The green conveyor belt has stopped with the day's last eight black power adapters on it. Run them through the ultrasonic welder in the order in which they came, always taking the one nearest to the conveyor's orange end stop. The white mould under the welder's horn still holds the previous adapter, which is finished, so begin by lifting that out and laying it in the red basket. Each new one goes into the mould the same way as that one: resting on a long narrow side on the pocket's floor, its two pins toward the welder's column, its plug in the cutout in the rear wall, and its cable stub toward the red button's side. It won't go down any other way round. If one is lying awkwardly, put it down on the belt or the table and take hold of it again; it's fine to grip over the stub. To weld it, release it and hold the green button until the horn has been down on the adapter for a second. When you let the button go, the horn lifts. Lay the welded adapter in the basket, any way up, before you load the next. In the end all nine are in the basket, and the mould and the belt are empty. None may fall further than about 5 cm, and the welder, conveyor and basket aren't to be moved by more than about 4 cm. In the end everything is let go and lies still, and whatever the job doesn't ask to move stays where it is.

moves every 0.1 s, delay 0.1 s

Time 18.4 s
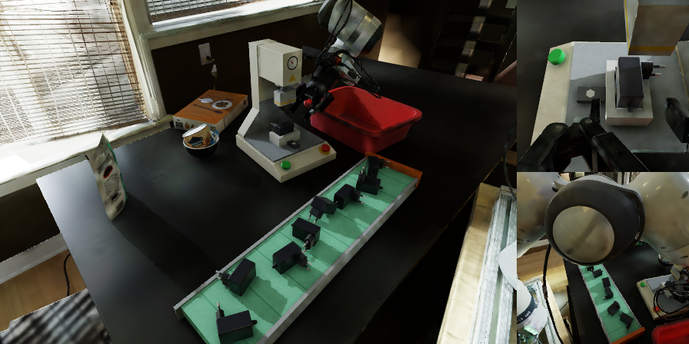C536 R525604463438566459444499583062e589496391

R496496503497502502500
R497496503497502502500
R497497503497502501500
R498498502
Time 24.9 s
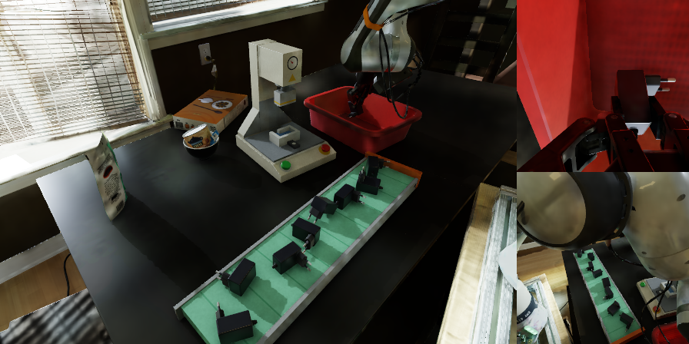C536 R584616503496593536417517446028e594488388

R498524522501497501490
R496519520501497501490
R495513519501497501490
R493510517501497501490
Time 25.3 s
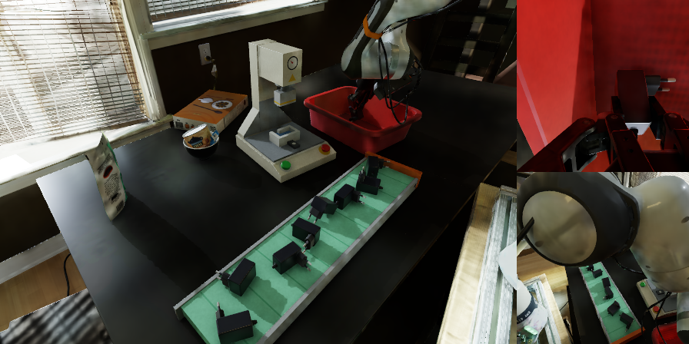C536 R585620504496593536418517446028e595492391

R493508516501497501490
R493508515
R494509514
R495507513
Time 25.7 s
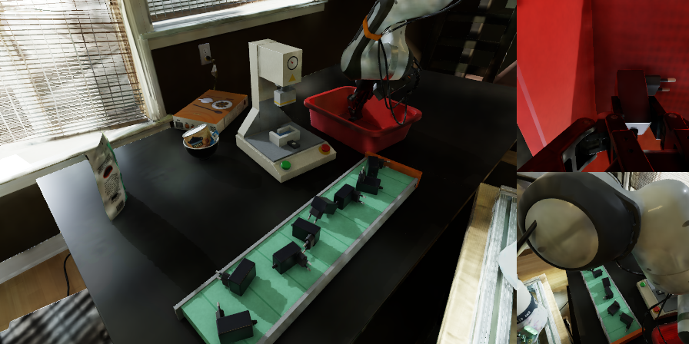C536 R584622505495593536418517445028e596494392

R496503513
R497498511
R497496507
R497497502
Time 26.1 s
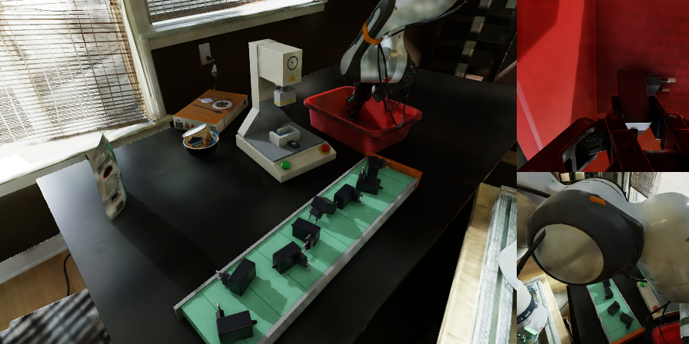C536 R584623509494592538419517444028e596497393

R498497499
R499498497
R500499497
R501499497
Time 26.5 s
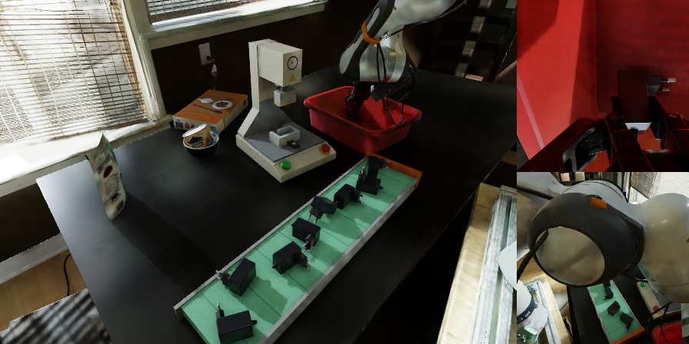C536 R583623509494593537419517444028e596497393

R501499497
R501498497
R501498497
R501498497
R501498497
R501498497
R501498497
R501498497
R501498498
R500498498
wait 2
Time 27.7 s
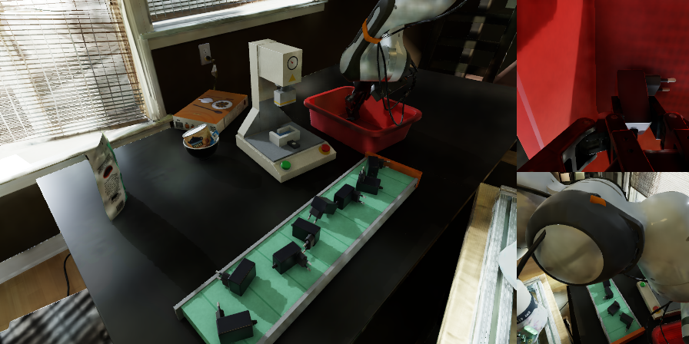C536 R583622508494593537419517444028e597496393

hold
hold
hold
R500501501500500500514
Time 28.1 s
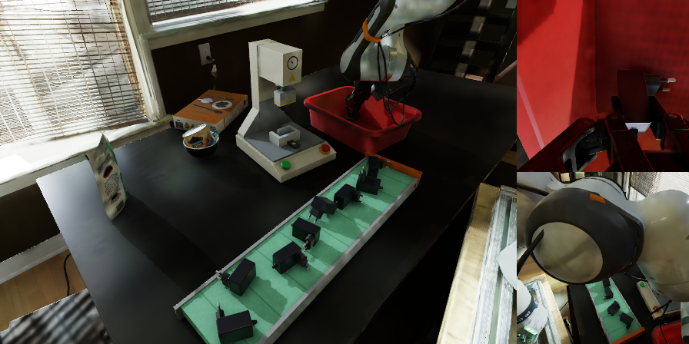C536 R583622508494593537419517444028e596496393

R500501502500500500513
R500501502500500500513
R500501502500500500506
R500497500
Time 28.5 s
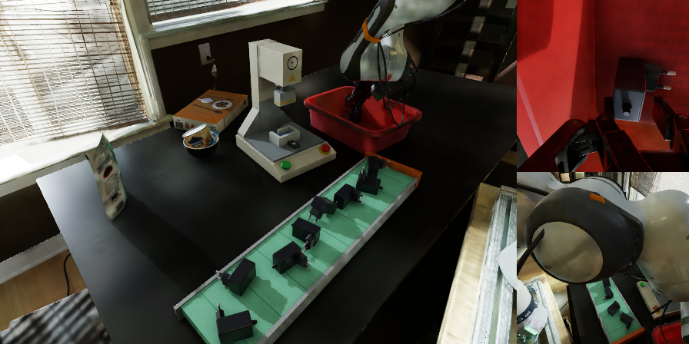C536 R584622508494593537419517444041e596496393

R500493498
R501482492
R502473486
R503466466497504502521
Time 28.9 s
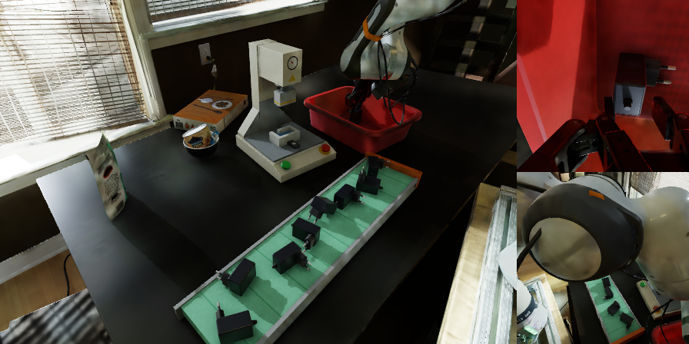C536 R584619508494592538419517444041e597492391

R504462449494506504521
R506463427490510506519
R508463413488513507510
R509464404486516508500
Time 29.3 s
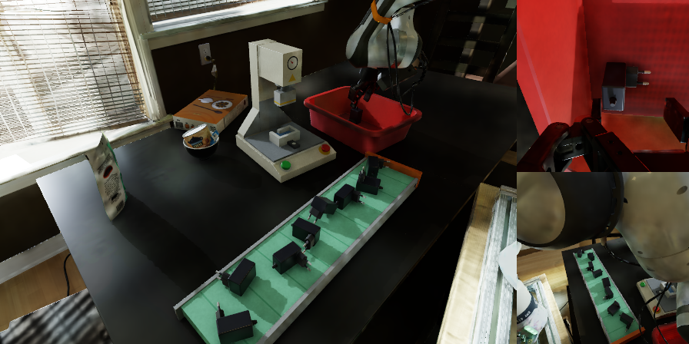C536 R585610494493595532414511450063e598480383

R509464400485518508500
R509465399483520508500
R509466400482522507500
R503470402481525506500
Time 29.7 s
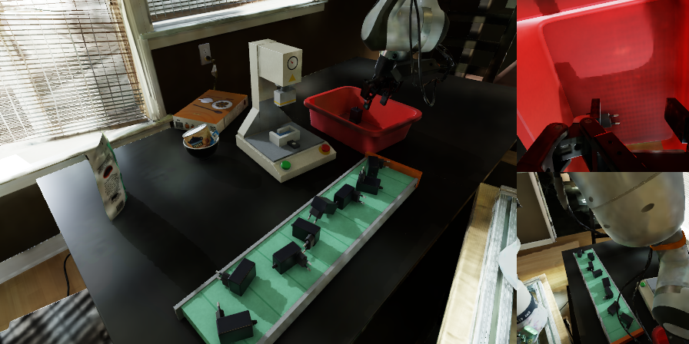C536 R589602466492598515406498466063e601464368

R497475406480526505500
R483487412479527502500
R473497418479527499500
R465512429481525497500
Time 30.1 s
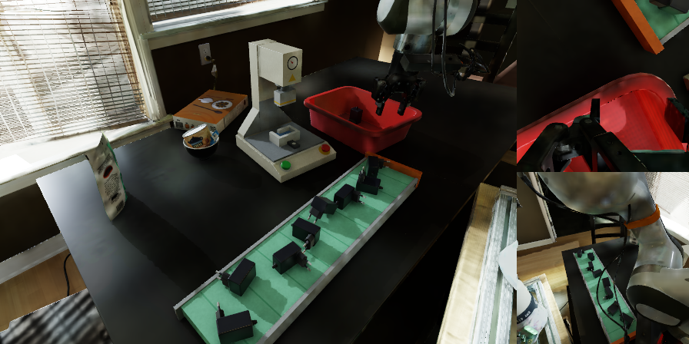C536 R587597438491599494401490495063e603455355

R461523437482523495500
R466528451486519494500
R470530462489516495500
R478526478493511497500
